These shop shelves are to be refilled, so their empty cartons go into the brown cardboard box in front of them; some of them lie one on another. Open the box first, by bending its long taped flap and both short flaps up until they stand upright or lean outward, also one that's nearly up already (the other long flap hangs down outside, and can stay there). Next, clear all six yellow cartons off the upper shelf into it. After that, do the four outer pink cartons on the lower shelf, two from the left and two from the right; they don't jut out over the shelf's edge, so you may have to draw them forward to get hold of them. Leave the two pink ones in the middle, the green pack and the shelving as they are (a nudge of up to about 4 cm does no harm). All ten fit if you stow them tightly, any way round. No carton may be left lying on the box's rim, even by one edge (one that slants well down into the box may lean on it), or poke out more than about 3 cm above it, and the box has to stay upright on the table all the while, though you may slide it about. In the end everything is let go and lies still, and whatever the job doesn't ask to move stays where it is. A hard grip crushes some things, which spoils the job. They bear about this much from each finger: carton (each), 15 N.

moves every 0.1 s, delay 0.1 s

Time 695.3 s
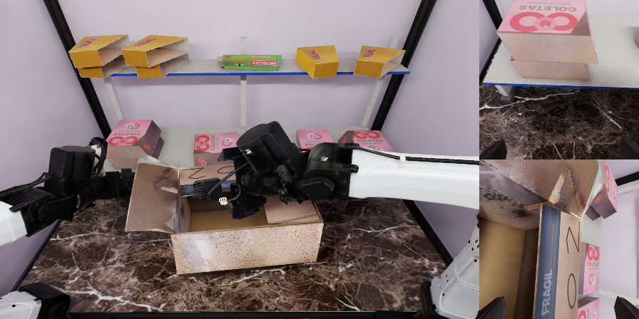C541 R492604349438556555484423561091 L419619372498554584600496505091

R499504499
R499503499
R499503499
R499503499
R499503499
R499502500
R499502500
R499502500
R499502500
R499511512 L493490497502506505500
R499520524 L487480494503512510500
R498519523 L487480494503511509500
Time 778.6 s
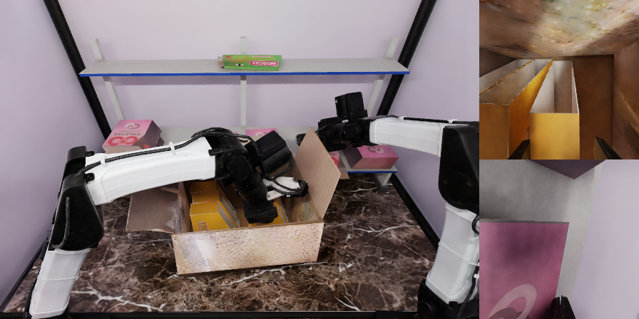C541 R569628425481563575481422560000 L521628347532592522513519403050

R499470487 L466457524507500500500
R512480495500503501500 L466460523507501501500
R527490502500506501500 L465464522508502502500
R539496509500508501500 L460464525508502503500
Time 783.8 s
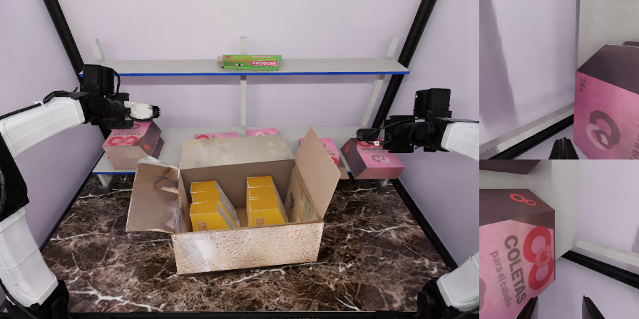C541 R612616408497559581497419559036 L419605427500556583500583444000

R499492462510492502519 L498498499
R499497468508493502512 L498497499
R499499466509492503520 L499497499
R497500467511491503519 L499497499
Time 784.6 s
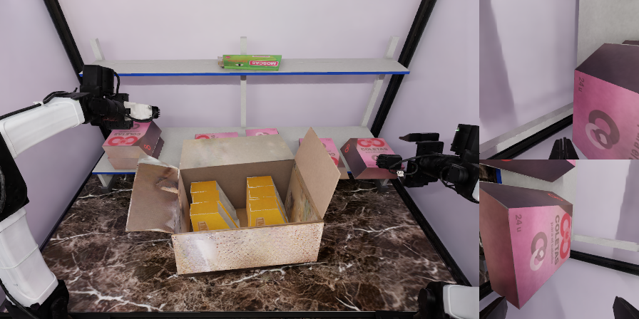C541 R615617386488544589495410544089 L418605427500556583500583444000

R493511490512490502500 L500497499
R493511492511490501500 L500498499
R494508494510492501500 L500498499
R495507494509493500500 L500498499
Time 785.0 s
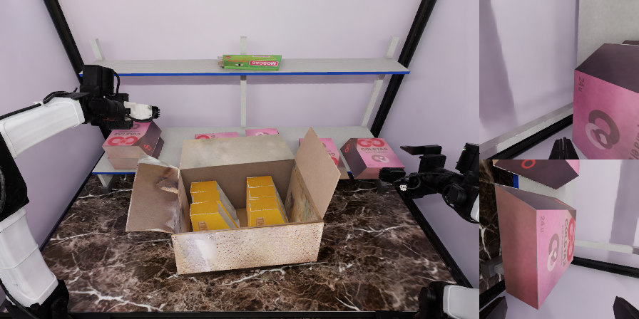C541 R615621383481536592494407535089 L418605427500556583500583444000

R495508494507493501500 L500498499
R496511494505494501500 L500498499
R496513494505494501500 L500498499
R496514494503495502500 L500498499
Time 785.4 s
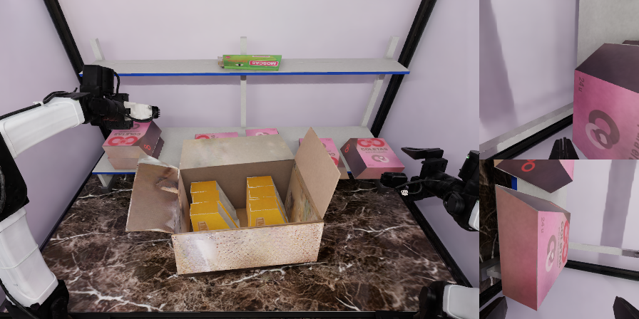C541 R615621382478529593493404528089 L418605427500556583500583444000

R496513494502496502500
R496509495501497501500
R496508496
R496510495499498502500
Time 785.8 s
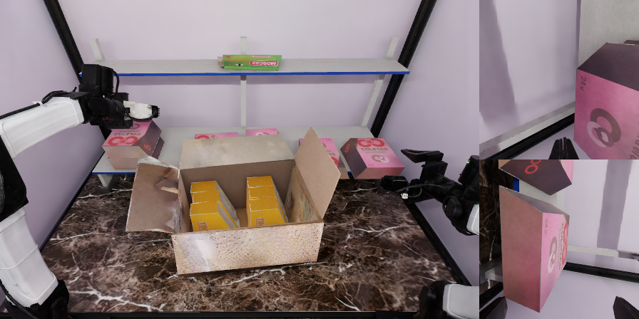C541 R615622382476525594492403524089 L418605427500556583500583444000

R496511495498498502500
R496512495498498502500
R497511496498498502500
R499507497
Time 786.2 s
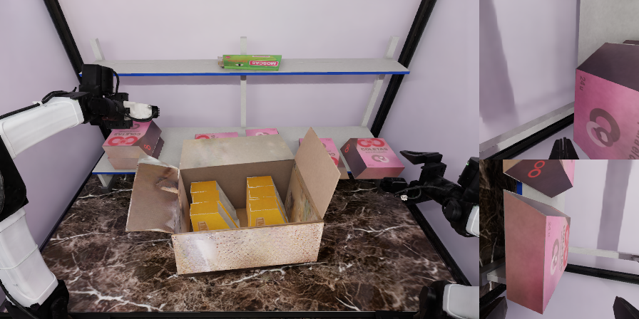C541 R614623381474525593492403524089 L418605426500556583500583444000

R500503499
hold
hold
hold
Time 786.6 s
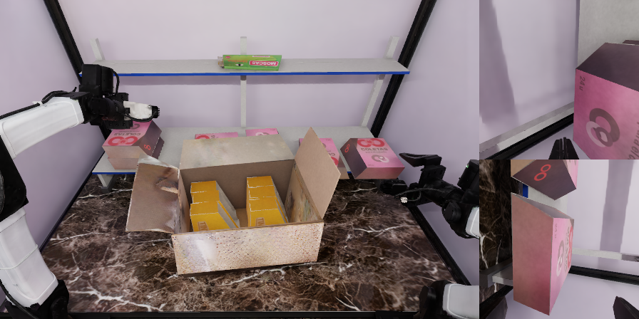C541 R614624381473526593493403525089 L418605426500556583500583444000

hold
R499510496504497500500 L500504515501500500508
R498520492508494501500 L500509529
R497527488511492501500 L500512542
R496512493511493500500 L500523550
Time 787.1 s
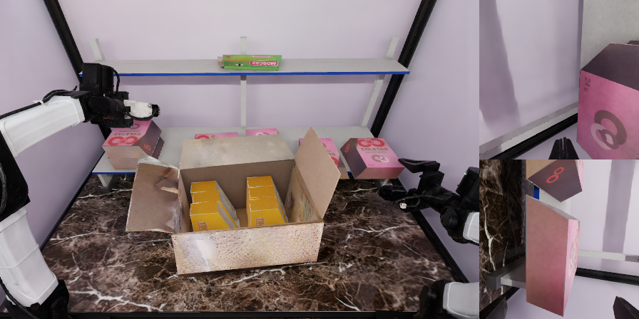C541 R614628379472525593494403524089 L418604427500555583500583445000

R496490499513494498500 L499532549498500500500
R498476504512496497500 L499529539
R497482511509498498500 L499529529497501500500
R496491518505500501500 L500533519494501500500
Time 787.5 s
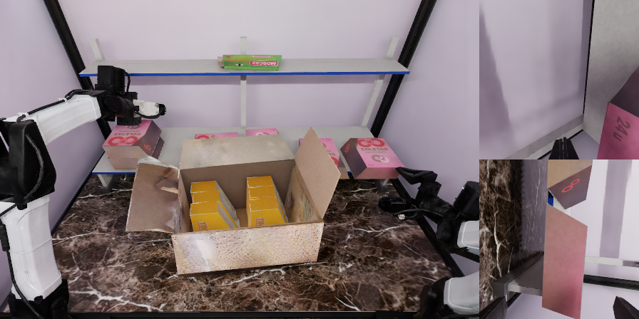C541 R612633377466517592492402516089 L418612441499557582501582443000

R494494525504500502500 L501527504495502500500
R494492530505501502500 L501525491495502500500
R498485534507503501500 L500520478496502500500
R500483535508504500500 L500513471
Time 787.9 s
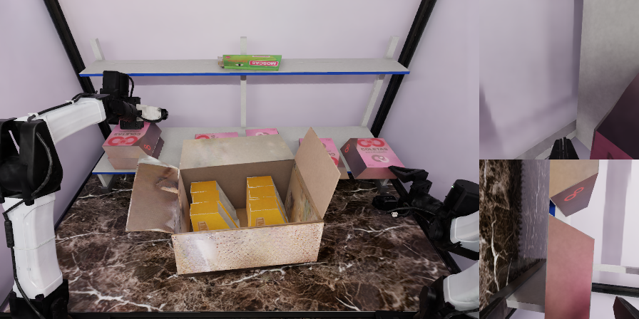C541 R609635382462516591494401515089 L418618442499559580501580441000

R500484535508504501500 L500509465497501500500
R500485535508504501500 L501512464496501500500
R502486527507504501495 L502513466496501500500
R504485518505505501495 L503513466496501500500
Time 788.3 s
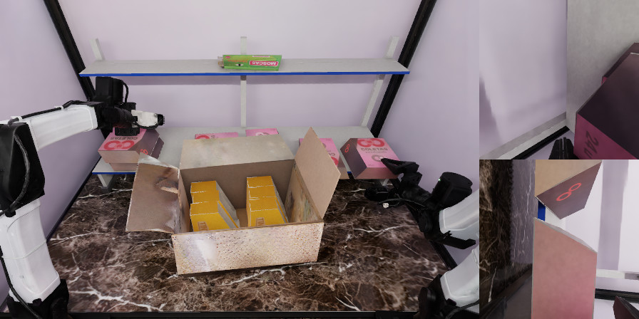C541 R607635390462513592494401511088 L417617433499559581501581441000

R505484511505504500495 L502499472496501500500
R504486509504504500495 L502486478496501500500
R503486509504503500495 L503473483496501500500
R503487508503503500495 L503462485
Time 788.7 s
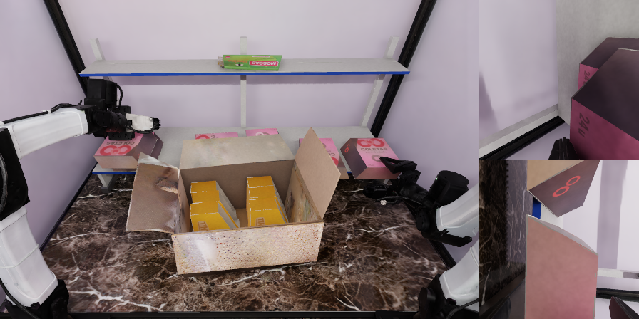C541 R607634392464511592495401510081 L416615425499561580500580439000

R503488507503502500495 L502461477502503499518
R502491505502502500495 L500468465505505498518
R501494502501501500495 L500483466504505498513
R500497500501500500495 L501493464505507498519
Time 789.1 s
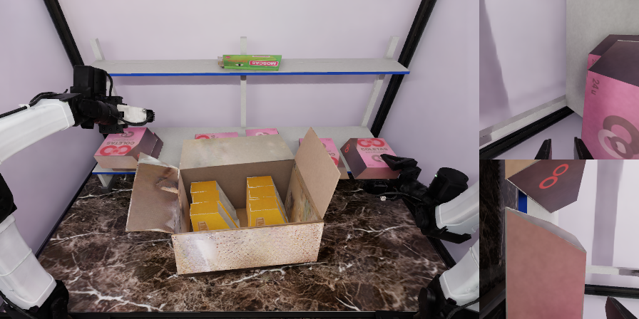C541 R608632394466509593495400508075 L416604417500559581501581441018

R500499500500500500495 L498498468506508499518
R500501500500500500495 L498506475504507500512
R500501500500500500495 L498498474507509500519
R500501500500500500495 L500491473511510499519
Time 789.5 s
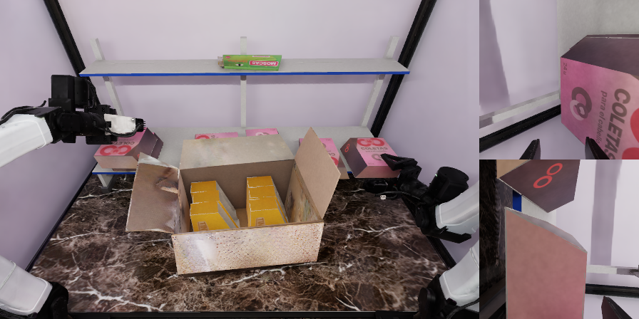C541 R608631394466508594495400507068 L415603405505556583500583444039

R500501500500500500495 L500496478508509499512
R500501500500500500495 L500495475509509499519
R500501500500500500495 L502494475511510499518
R500501500500500500495 L500508467512512499528
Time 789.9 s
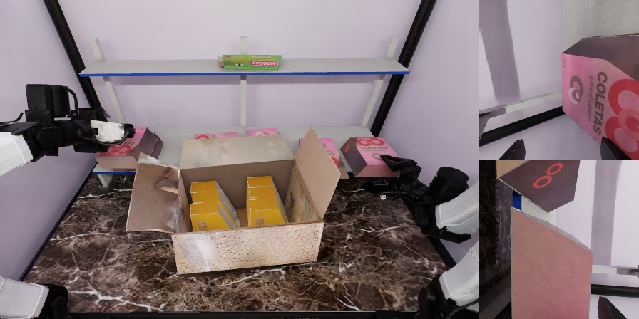C541 R608631394466508594495400507061 L413600395510548587500587451066

R500501500500500500495 L499512464514513499518
R500501500500500500495 L499519472518515499513
R500500500500500500495 L500526479520516499500
R500501500500500500495 L503524489518515500500
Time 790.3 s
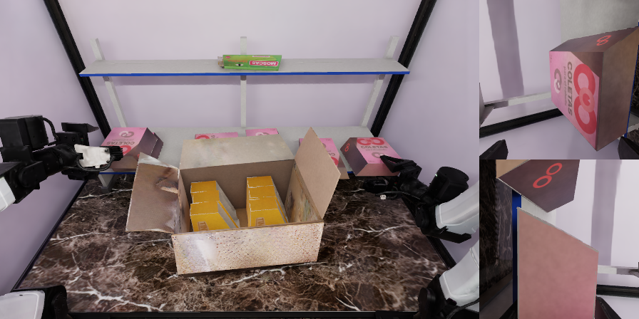C541 R608631394466508594495400507055 L410606382517538591499592462090

R500501500500500500495 L505523491519516501500
R500501500500500500495 L505518491521517501500
R500502500499500500495 L503517490521515501500
R500502500499500501495 L505507494517512502500
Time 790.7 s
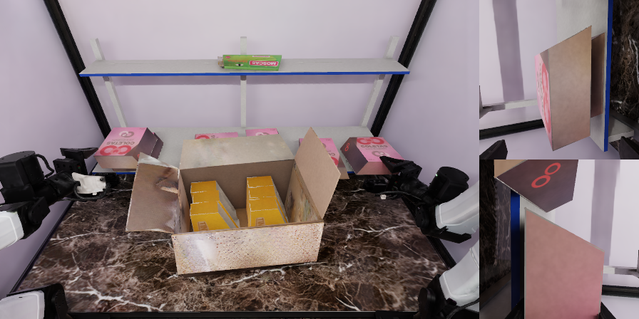C541 R608631394466508594495400506049 L408618377526526593500596473090

R500502500499500501495 L509495500513510503500
R500502500499500501495 L509489502510508503500
R500502500499500500508 L506495501506506503500
L504502501502504502500
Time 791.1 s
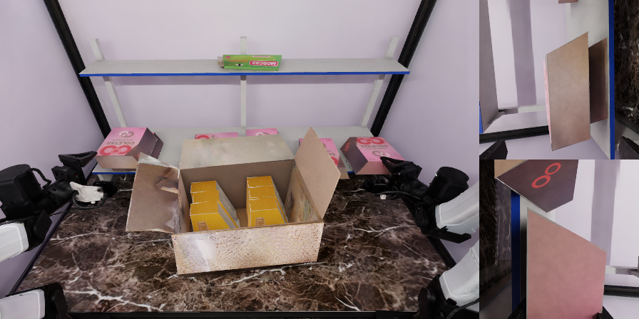C541 R608631394466508594495400507046 L409617376533515593498599485090

L503506501500503502500
R500490495 L501508501
R500479491 L500507500
R501465491 L500505499
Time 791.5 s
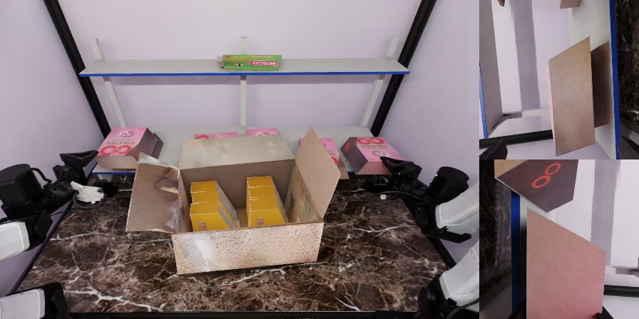C541 R608630394466508594495400507046 L410617376535514593496599487090

R502455493499500500500 L500503499
R503454496497501500500
R504471498495501501500
R501477496492501502500
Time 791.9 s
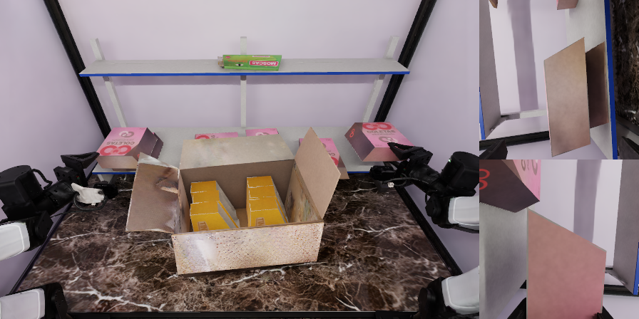C541 R608614393466505594494400503046 L410618376535515592495599486090

R497479495491501502500
R494470494491501502500
R495470495495501500500
R490470493494500500500
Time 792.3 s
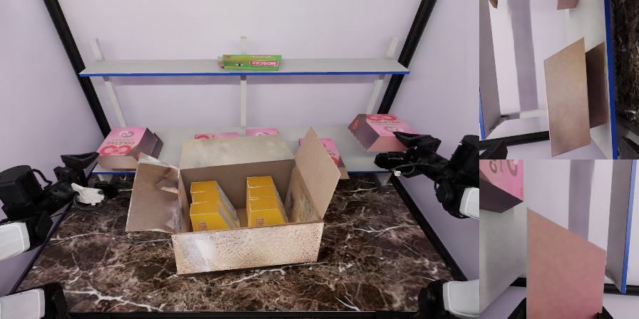C541 R607604392467508594496400507046 L410618376535515592495599486090

R486476492492500501500
R483471491491499501500
R486474491494500500500
R485473489493500500500
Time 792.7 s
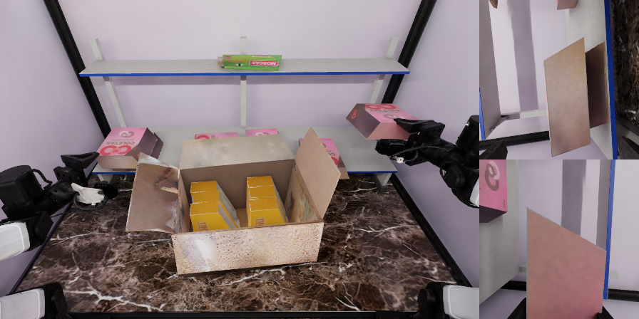C541 R603594390465512593496401511046 L410618376535515592495599486090

R483477488491500501500
R478473487490499501500
R483476488494500500500
R482477485493500501500
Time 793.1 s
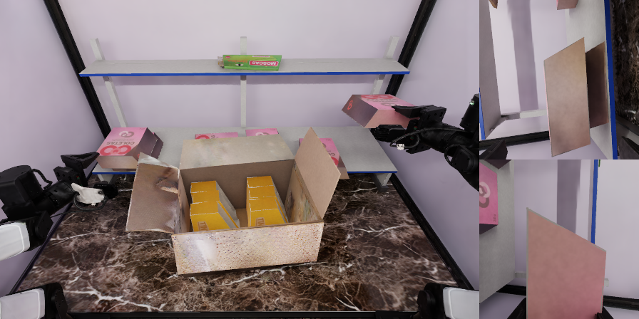C541 R597584388464516592496401516046 L410618376535515592495599486090

R480480484491500501500
R474474483490499501500
R480477485493500501500
R481481484492500501500
